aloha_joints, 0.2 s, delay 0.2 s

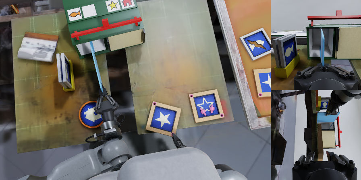R joints 45 -74 -151 111 -90 3 53, 174 -164 7, 94 33 0, 0 0 100, 36. L joints 50 -53 40 -126 -35 9 -81, 421 86 66, 97 8 -22, 8 -100 0, 4. Camera 112 5 1153, 24 -4 -97, -18 -98 0
[0.868, -0.927, 0.695, -2.196, -0.611, 0.163, -1.412, 0.04, 0.782, -1.285, -2.642, 1.935, -1.569, 0.056, 0.922, 0.41]

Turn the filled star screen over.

[0.868, -0.927, 0.695, -2.196, -0.611, 0.164, -1.412, 0.00, 0.797, -1.288, -2.648, 1.947, -1.567, 0.059, 0.894, 0.42]
